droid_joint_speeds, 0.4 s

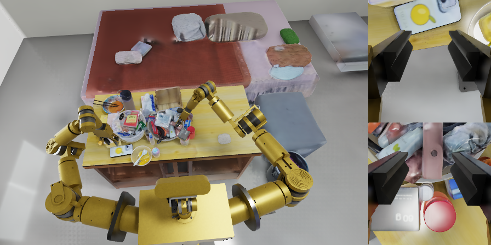R joints -13 93 58 -36 38 91 -20, 557 -7 155, 18 29 -94, 85 -53 0, 45. L joints 5 52 -36 -102 -88 122 -67, 418 396 194, 7 -1 -100, -17 -99 0, 40. Camera -166 1 1322, 52 -3 -85, -8 -100 -1

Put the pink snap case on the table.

[-0.08, -0.01, -0.02, -0.01, -0.01, -0.08, -0.01, 0.50, -0.01, 0.00, 0.01, 0.01, -0.01, -0.01, 0.01, 0.55]
